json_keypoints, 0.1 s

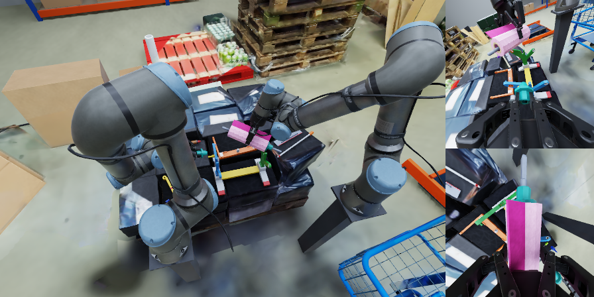R 400 -32 299, -5 26 -96, -82 55 19, 69. L 387 233 274, 13 -75 -65, -97 5 -25, 25. Camera -264 245 1146, 59 -12 -79, -22 -98 -1
{"right": {"points": [406.1, -62.8, 414.3, 435.9, -56.2, 290.0, 363.2, -7.6, 307.1]}, "left": {"points": [370.7, 323.0, 352.3, 365.1, 234.4, 268.6, 408.5, 232.2, 280.1]}}

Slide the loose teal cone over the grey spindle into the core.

{"right": {"points": [402.6, -50.0, 406.8, 435.8, -42.4, 283.4, 357.6, -2.2, 296.9]}, "left": {"points": [370.9, 322.9, 352.3, 377.3, 233.7, 271.7, 396.6, 232.7, 276.8]}}
